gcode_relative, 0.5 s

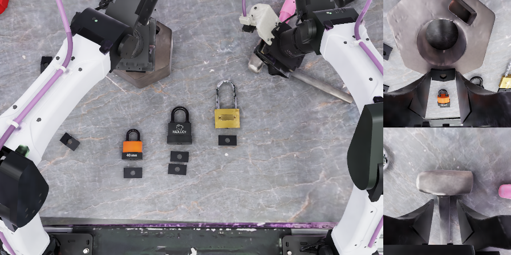R 428 -199 19, 12 40 -91, 90 -44 -8, 42. L 399 114 95, 32 -1 -95, -5 -100 -1, 42. Camera 142 -6 851, 15 0 -99, 1 -100 0

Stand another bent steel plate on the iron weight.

T1 G91 G1 X-0.5 Y1.2 Z-0.1 A-0.1 B0.4 C-0.1 S0.0
T2 G91 G1 X-0.4 Y0.1 Z-2.1 A0.2 B0.2 C-0.1 S59.8
